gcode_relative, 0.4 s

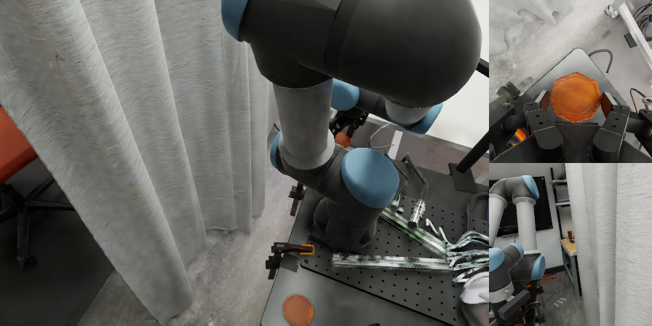R 69 -258 75, 0 1 -100, -67 -74 -1, 64. Camera 96 429 734, 24 -58 -78, -92 -38 0

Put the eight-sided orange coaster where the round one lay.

G91 G1 X-0.3 Y0.1 Z-0.1 A0.0 B0.0 C0.0 S53.7
